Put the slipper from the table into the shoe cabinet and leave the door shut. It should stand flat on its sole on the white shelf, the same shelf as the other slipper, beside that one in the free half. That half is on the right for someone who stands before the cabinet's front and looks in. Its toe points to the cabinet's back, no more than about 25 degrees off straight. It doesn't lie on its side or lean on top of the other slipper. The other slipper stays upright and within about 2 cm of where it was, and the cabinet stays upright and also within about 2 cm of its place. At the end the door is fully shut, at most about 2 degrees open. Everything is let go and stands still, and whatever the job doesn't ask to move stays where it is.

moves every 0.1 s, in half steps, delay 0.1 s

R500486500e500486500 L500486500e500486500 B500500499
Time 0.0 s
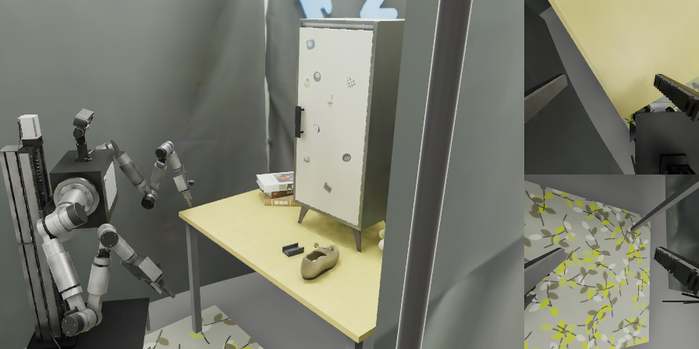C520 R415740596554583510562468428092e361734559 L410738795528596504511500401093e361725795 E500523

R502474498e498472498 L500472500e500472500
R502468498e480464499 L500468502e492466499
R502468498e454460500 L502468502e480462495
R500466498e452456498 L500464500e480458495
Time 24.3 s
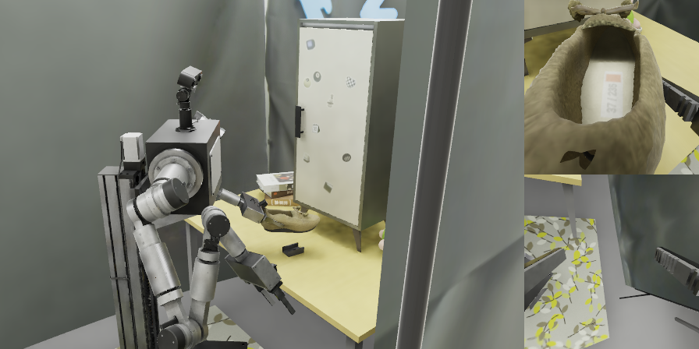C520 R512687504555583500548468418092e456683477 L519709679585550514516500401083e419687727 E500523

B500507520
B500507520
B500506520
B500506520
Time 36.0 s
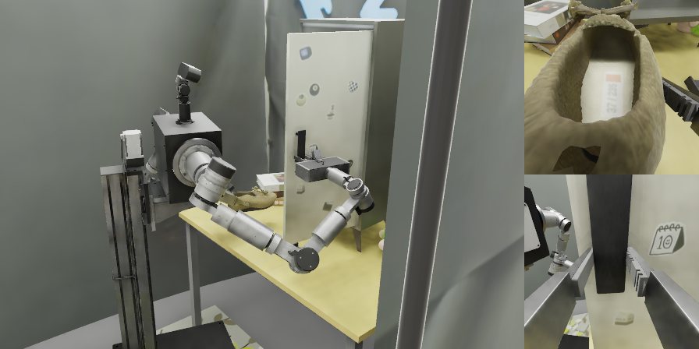C520 R532625636456500590590500544030e525668530 L481708729574550545552500414083e371688736 E500523

hold
hold
L513488494500504500490
L525478490500510500490
L550460479497516501490e517514462
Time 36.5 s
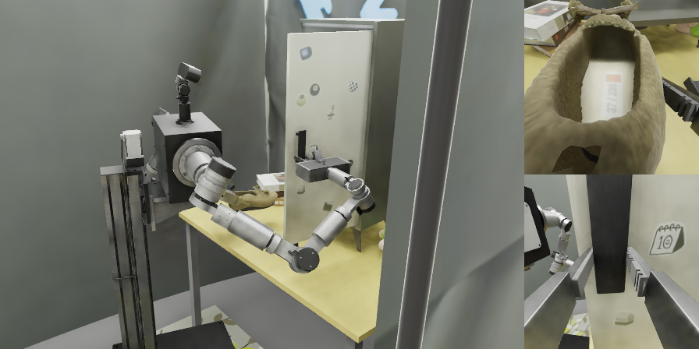C520 R532625636456500590590500544030e525668531 L483707729575550544550501413083e373689735 E500523

L567446470497522503490e539526437
L579434466496526505490
L588424460496530505490
L590418459495530502490e642526437
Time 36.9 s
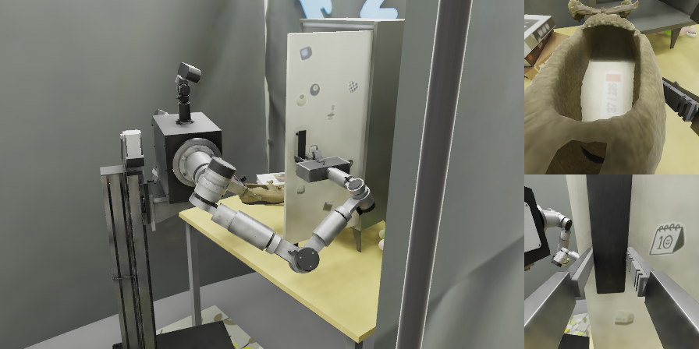C520 R532625636456500590590500544030e525668531 L498695722579554528533502406083e386694726 E500523

L588416460495530502490e663510438
L585410462496526499490
L583404463498522495490
L578402465500522494490e642460462
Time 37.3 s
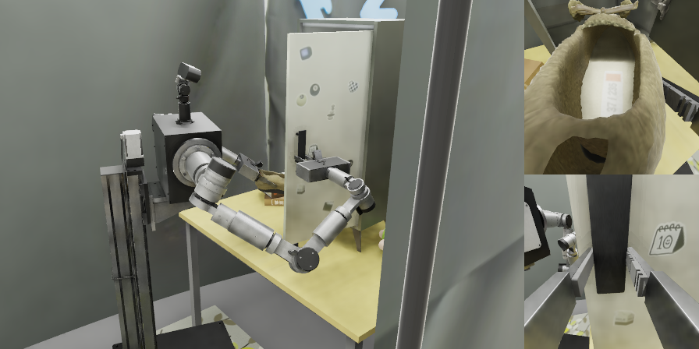C520 R532625636456500590590500544030e525668531 L518675713583556508510499400082e423693715 E500523

L574398469501520492490e629448462
L580402471499518491490
L584410472499522491490
L591426481500506494490
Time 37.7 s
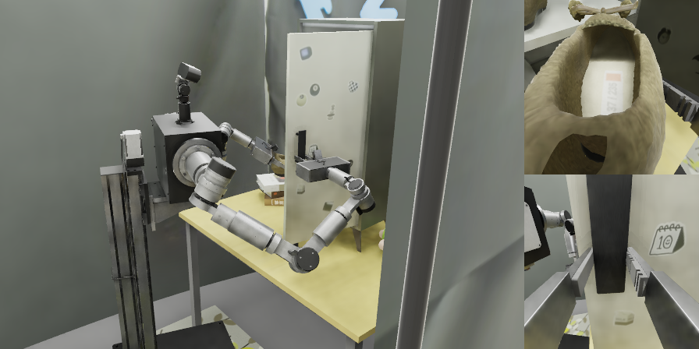C520 R532625636456500590590500544030e525668531 L533658707585552497496500400082e446684710 E500523

L593444488499488496490
L599462496501480498490
L601478501501476498490
L601486507501476498490
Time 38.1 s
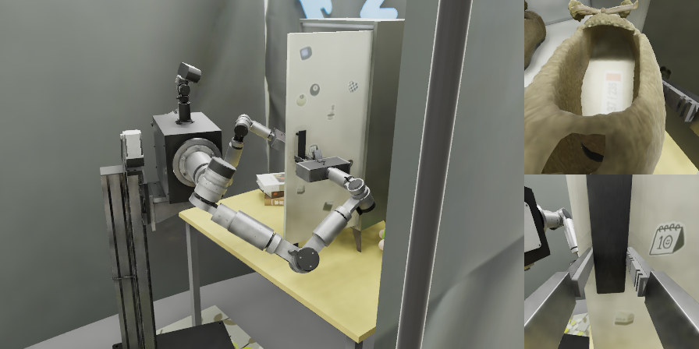C520 R532625636456500590590500544030e525668531 L557648705586550506507500400082e461672707 E500523

L599490513500476500490
L592494517500478500490
L583494518501482498490e539454516
L579498523501482498490e539452522
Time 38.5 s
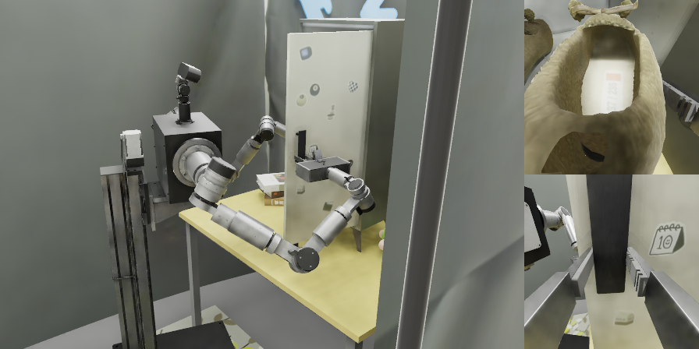C520 R532625636456500590590500544030e525668531 L577647708584550520524499403082e469662705 E500523

L578500527500480500490
L575500528500480500490
L573500527503482499490
L558502522500486500490e531442513
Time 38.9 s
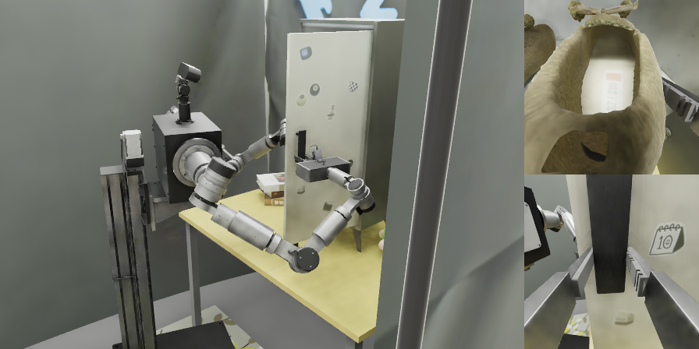C520 R532625636456500590590500544030e525668531 L593649715580550533539500408082e476652707 E500523

L545502518500488500490e525448515
L531508515503494499490
L520512509
L515518505
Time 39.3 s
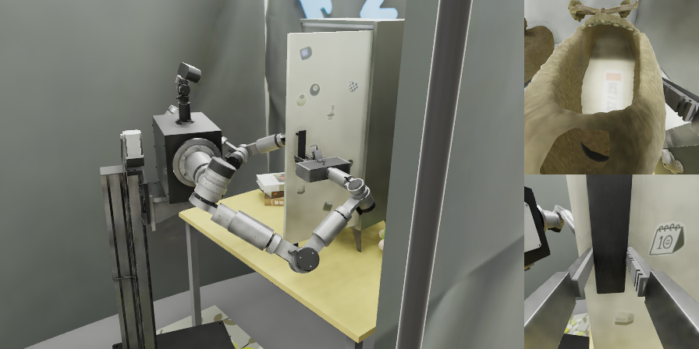C520 R532625636456500590590500544030e525668531 L600651718578550537543500410082e480644709 E500523

L511520504
L509520503
L509518503e504496514
L506508502e504494512
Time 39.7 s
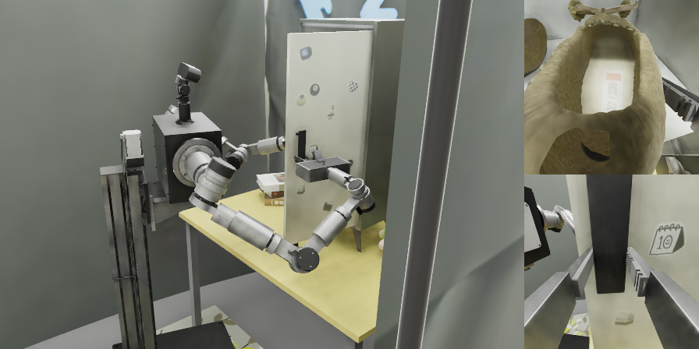C520 R532625636456500590590500544030e525668531 L602656719578550538543500410082e480644710 E500523

hold
hold
hold
L500500500498500499514
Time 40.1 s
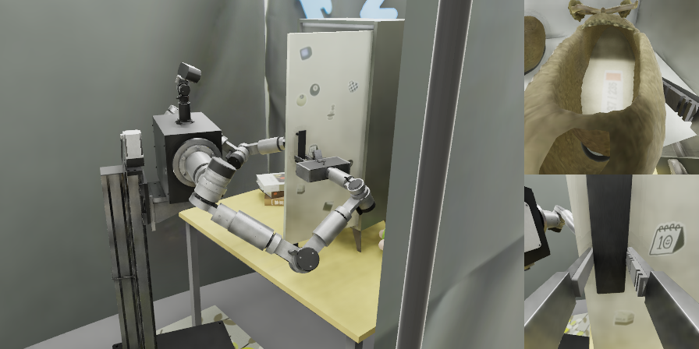C520 R532625636456500590590500544030e525668531 L603656719578550537543500410082e480644711 E500523

L500500500500500500511
L500500500500500500508
hold
hold
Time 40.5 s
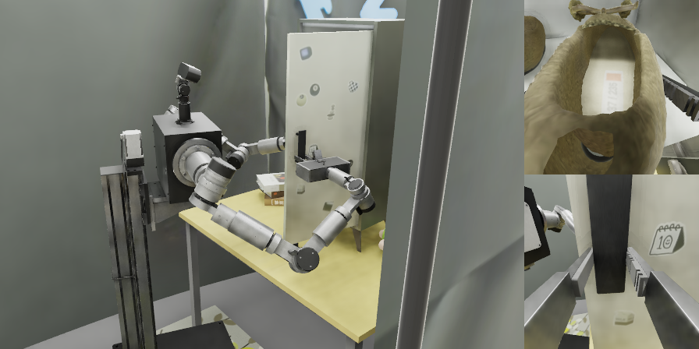C520 R532625636456500590590500544030e525668531 L603656719578550537543499410093e480645711 E500523

hold
L486490493
L473482486
L457472479
L442464472499498502500
L436466471
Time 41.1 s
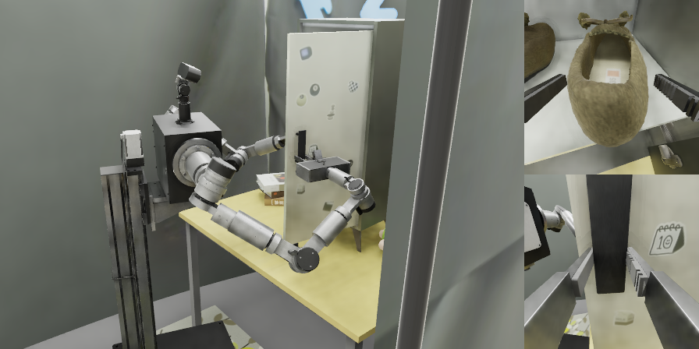C520 R532625636456500590590500544030e525668531 L594649715578550538544499410093e478648710 E500523

L433466473499502502500e493518502
L415470477499512504500e488530517
L398472482498518506500
L388488499497518508500
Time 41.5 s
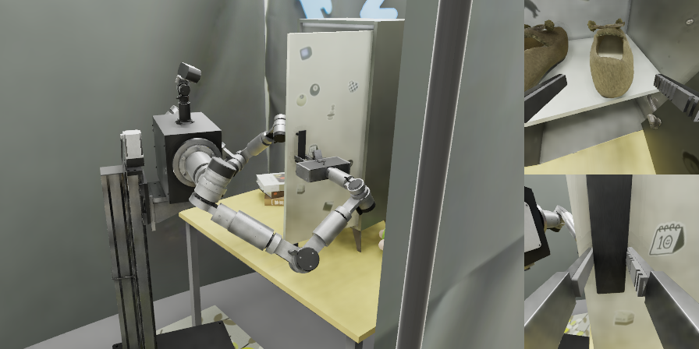C520 R532625636456500590590500544030e525668531 L575642709580552531537499407093e475654711 E500523

L385500513498518506500
L388522535497518508500
L394540556497518509500
L402546570497514508500
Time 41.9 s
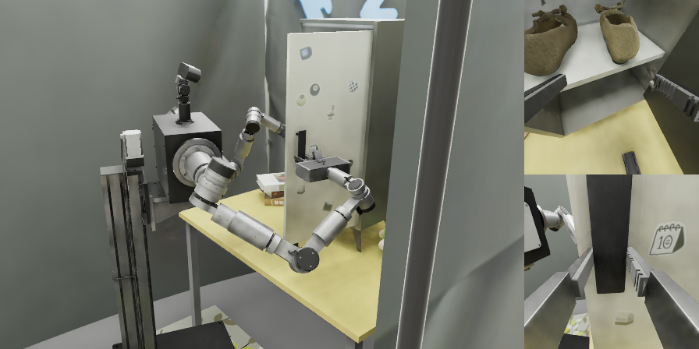C520 R532625636456500590590500544030e525668531 L554644714581556520525499403093e469664716 E500523

L411554575500512506500
L413556576500514506500e439552568
L410556577499514508500
L410556577499512508500
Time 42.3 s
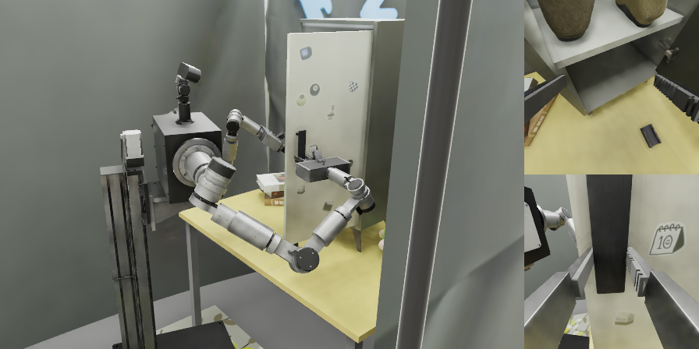C520 R532625636456500590590500544030e525668531 L534655730579560511514499401093e458675726 E500523

L411556575499512508500
L417552569500512506500
L415556564494510506500e583410298
L417562545493514508500e556432405
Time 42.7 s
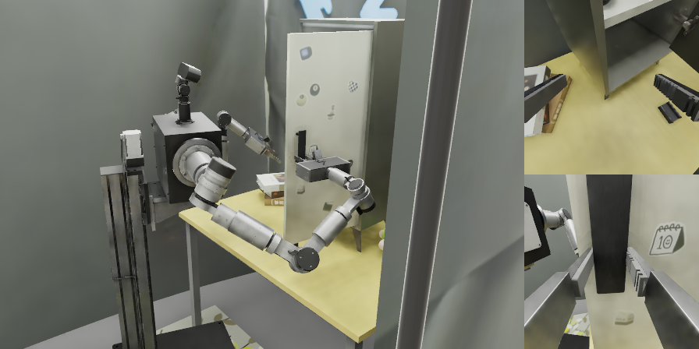C520 R532625636456500590590500544030e525668531 L516665749577563507506503400093e455677715 E500523

L426556531493514508500e525470496
L461522527495504502500
L478510520
L489506509
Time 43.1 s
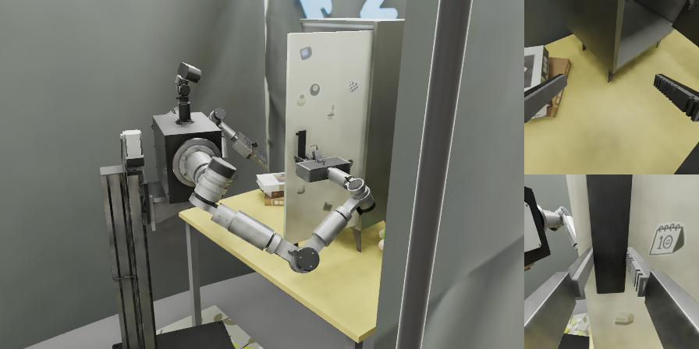C520 R532625636456500590590500544030e525668531 L505673755575566499500498400093e460672710 E500523

hold
hold
hold
R489498513500506500490
R480498527500510500490
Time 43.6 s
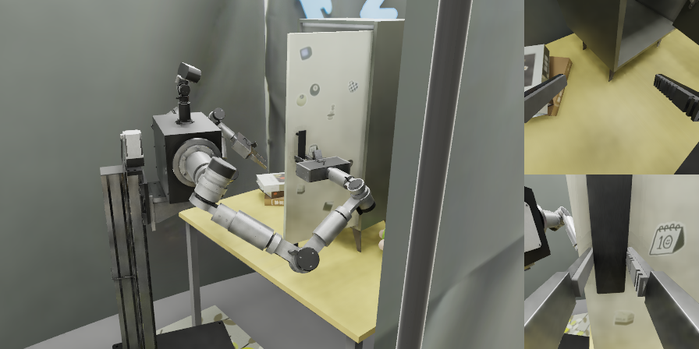C520 R531625637457500590590500543030e524669531 L505673755575566499500499400093e460672711 E500523

R466500554500518500490
R454498577500524500490
R455498592502526501490
R458500604502528501490e481524555
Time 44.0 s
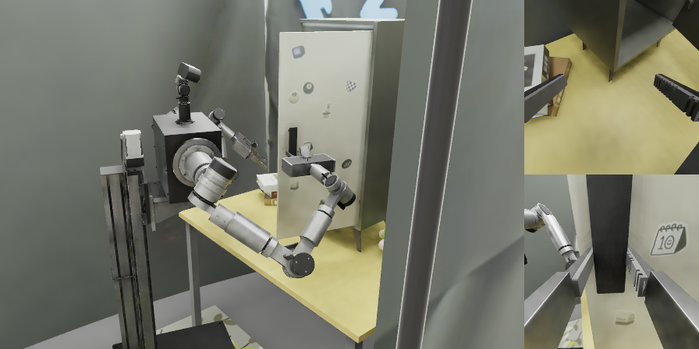C520 R523624652473500596596500527030e520673535 L505673755575566499500499400093e460672711 E500523

R466498611501528498490e488518572
R474496614501528498490
R484496615500528500490
R492494616500526500490
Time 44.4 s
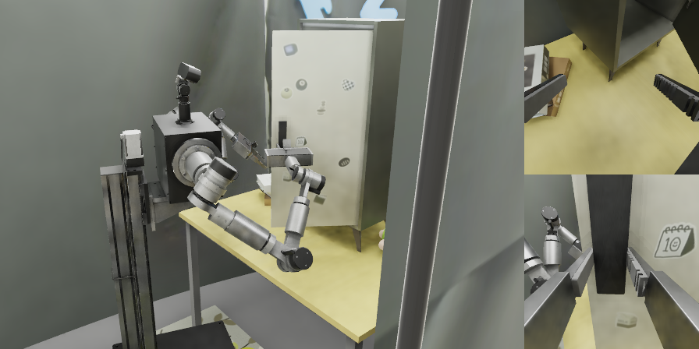C520 R518624674493499600600500507030e517676548 L505673755575566499500499400093e460672711 E500523

R500496616500526500490
R509496615502528501490e438504625
R520496615502528501490e429498620
R524496614500526500490
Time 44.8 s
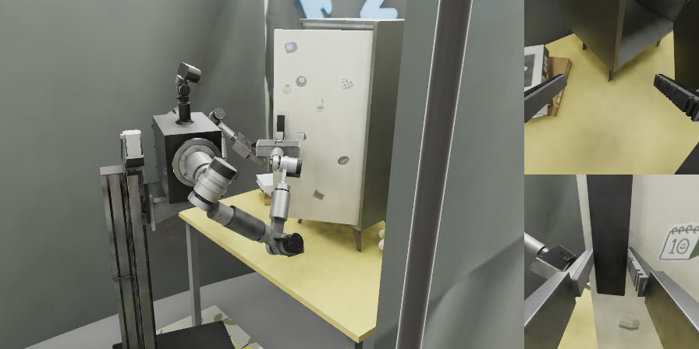C520 R519624700514500599599500486030e509675573 L505673755575566499500499400093e460672711 E500523

R537496608500528500490
R546496605500528500490
R545496592502524501490
R545496579502522501490e452454572
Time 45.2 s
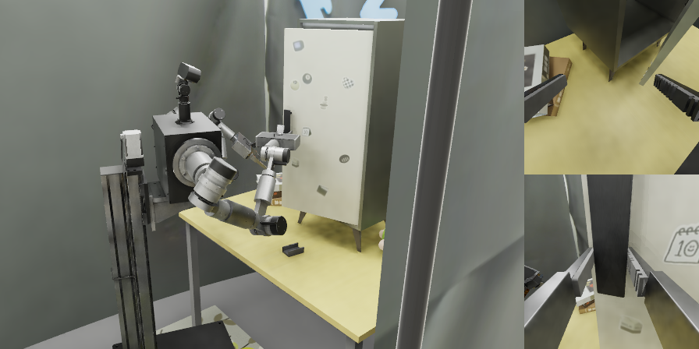C520 R530624725536499593593500464030e495668596 L505673755575566499500499400093e460672711 E500523

R539498558499518502490
R532498543499514502490
R527496533502510501490
R522496527502508501490
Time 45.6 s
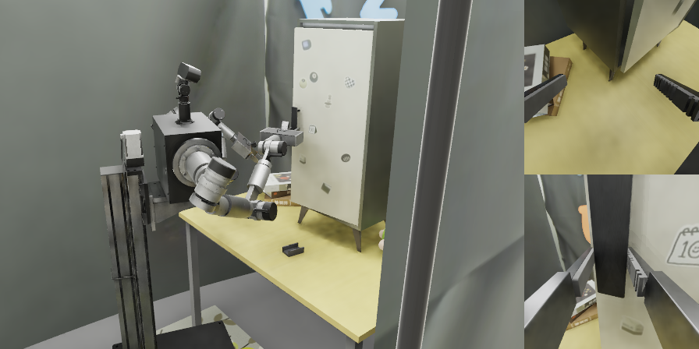C520 R537624735546500589589500454030e489661606 L505673755575566499500499400093e460672711 E500523

R517498523500508500490
R517496519500506500490
R509496510
hold
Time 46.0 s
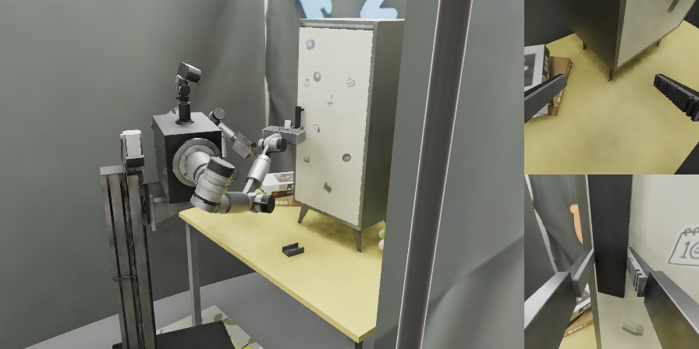C520 R541624740550500586586500450029e487656609 L505673755575566499500499400093e460672711 E500523

hold
hold
R500498500501500503523
R500498500501500503523
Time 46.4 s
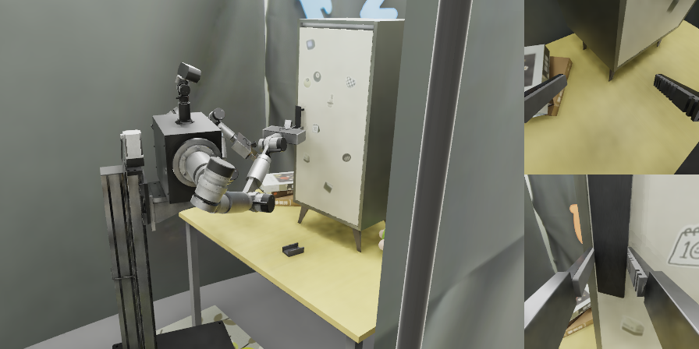C520 R541624740550500586586501450036e487656610 L505673755575566499500499400093e460672711 E500523

R500500500500500500516
hold
hold
hold
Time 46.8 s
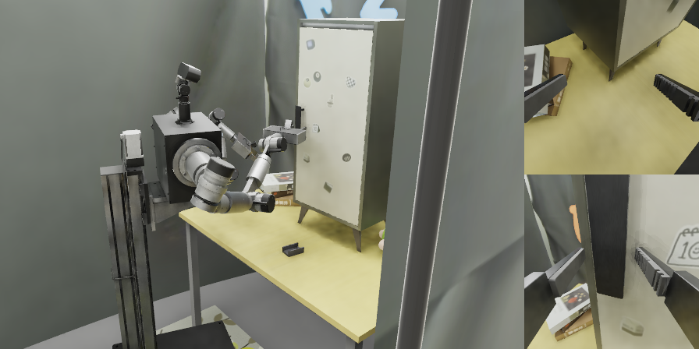C520 R541624739550500586586501450051e487657609 L505673755575566499500499400093e460672711 E500523

hold
R493500489
R486500478
R477500462
R471500450
R472504452
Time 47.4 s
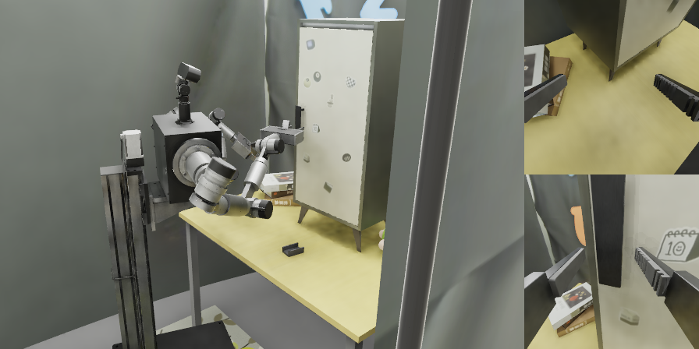C520 R538623733551499586586501449051e485661607 L505673755575566499500499400093e460672711 E500523

R475504457e504532472
R483502469e514520477
R490502480
R494502492
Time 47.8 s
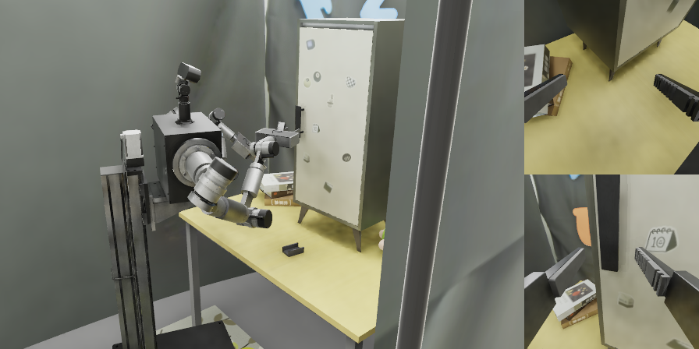C520 R533624725551500586586501449051e485667602 L505673755575566499501499400093e460672711 E500523

hold
hold
hold
hold
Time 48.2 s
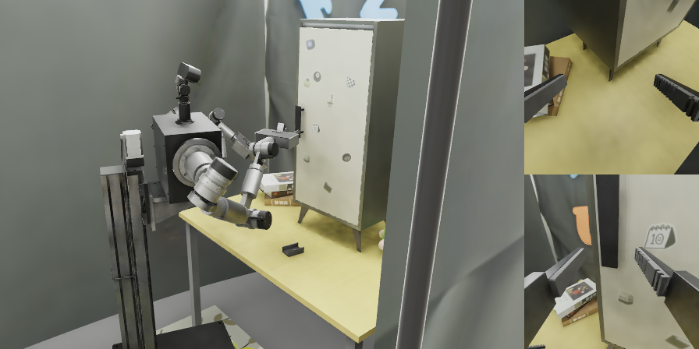C520 R533624725551500586586501449051e485668602 L505673755575566499500499400093e460672711 E500523

hold
hold
hold
hold
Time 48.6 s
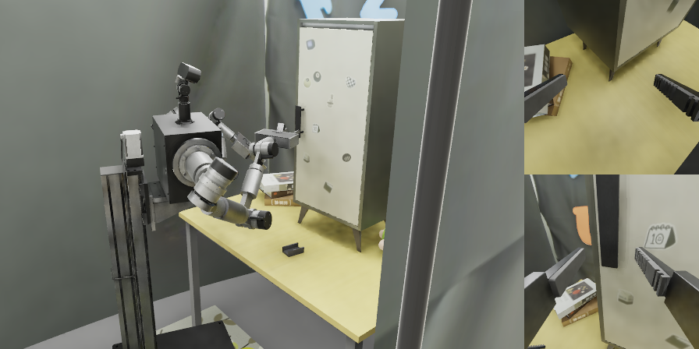C520 R533624724551500586586501449051e485668602 L505673755575566499500499400093e460672711 E500523

hold
hold
hold
hold
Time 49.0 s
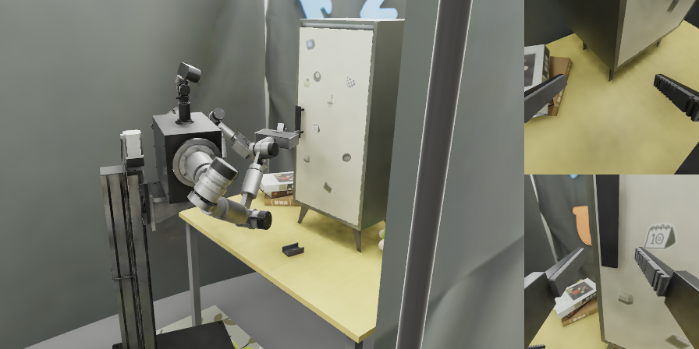C520 R533624724551500586586501449051e485668602 L505673755575566499500499400093e460672711 E500523

hold
hold
hold
hold
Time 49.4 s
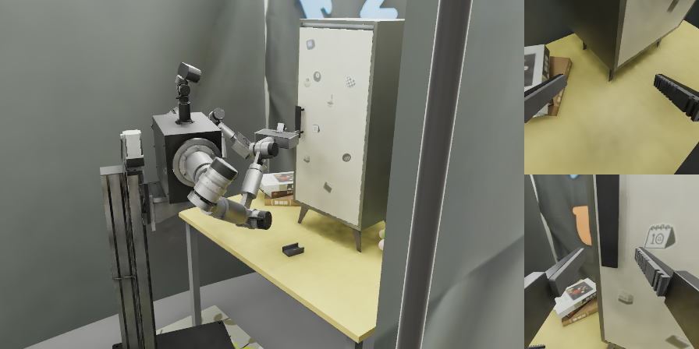C520 R533624724551500586586501449051e485668602 L505673755575566499500499400093e460672711 E500523

done
